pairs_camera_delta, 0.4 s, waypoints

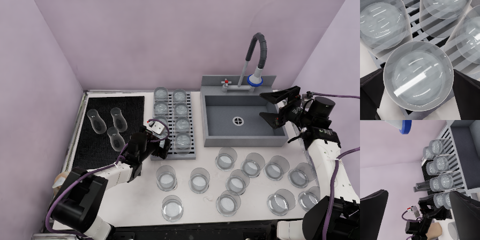R 316 -57 810, -46 -52 72, 24 71 66, 85. L -85 93 964, 47 -42 77, 86 43 -28, 85. Camera 934, 1 -57 -82

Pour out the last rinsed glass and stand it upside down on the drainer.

R: position x=+0 y=+0 z=+0 rotation rx=+0.0 ry=+0.1 rz=-0.1 grip=+1 | L: position x=-8 y=-39 z=-79 rotation rx=+2.5 ry=+0.9 rz=-0.6 grip=+1
